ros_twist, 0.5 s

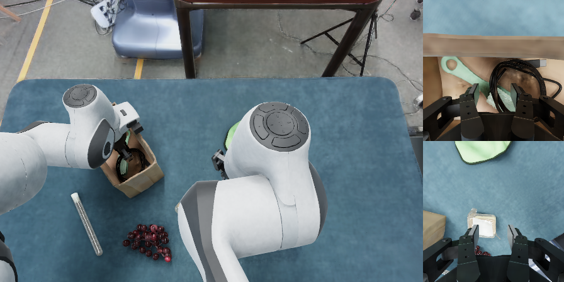R 408 -89 262, 5 8 -100, -62 -78 -9, 41. L 563 241 46, 0 0 -100, -78 -62 0, 45. Camera 252 -38 876, 39 0 -92, 1 -100 0

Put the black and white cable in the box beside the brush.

right_twist: {linear: {x: 0.000, y: 0.000, z: 0.000}, angular: {x: 0.00, y: 0.00, z: 0.00}}
right_gripper: {position: 0.041}
left_twist: {linear: {x: 0.001, y: 0.001, z: 0.167}, angular: {x: 0.00, y: 0.00, z: 0.00}}
left_gripper: {position: 0.045}
